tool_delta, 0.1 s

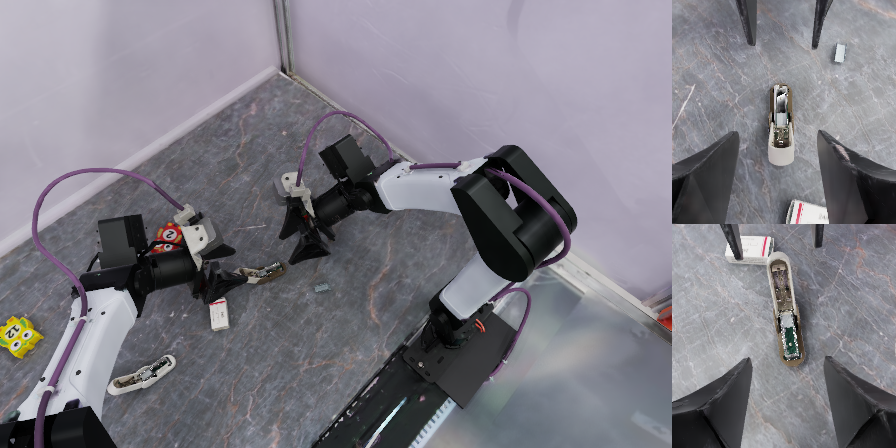R -82 717 363, -85 40 -35, -35 8 93, 55. L -173 706 320, 82 38 43, 46 0 -89, 58. Camera 805, 1 87 50, 100 -1 0

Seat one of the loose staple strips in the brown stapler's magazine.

R500491494488484528501 L504505494501496499501
